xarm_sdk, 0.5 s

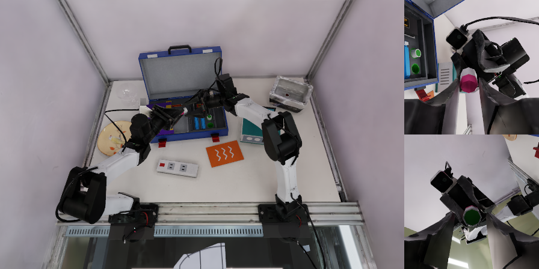R 375 80 216, 0 96 -26, -51 -23 -83, 41. L 356 112 221, 85 -52 -10, -6 -27 96, 23. Camera -179 -3 962, 50 3 -86, 0 -100 -3
right.set_servo_cartesian([374.7, 80.3, 216.3, -107.7, 29.5, -8.8])
right.set_gripper_position(408)
left.set_servo_cartesian([355.8, 112.2, 221.4, 95.7, -15.3, 57.1])
left.set_gripper_position(232)

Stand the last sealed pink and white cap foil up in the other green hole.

right.set_gripper_position(0)
left.set_servo_cartesian([356.2, 112.5, 222.4, 95.5, -15.2, 57.4])
left.set_gripper_position(5)
